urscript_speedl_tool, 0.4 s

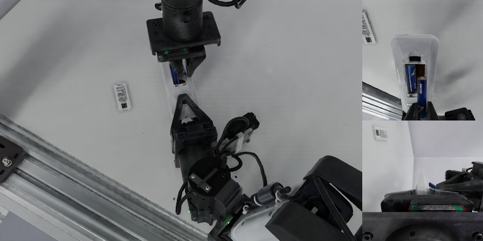R 10 607 355, -19 2 98, 0 -100 2, 22. L 8 566 399, 3 99 -14, 98 -1 18, 9. Camera 703, 1 88 47, 100 -1 0

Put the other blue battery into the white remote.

speedl(in_tool([0.000, 0.000, 0.000, 0.00, 0.00, 0.01]), a=5) # right
rq_move(255) # right
speedl(in_tool([0.001, 0.000, 0.006, 0.00, 0.00, 0.00]), a=5) # left
rq_move(255) # left
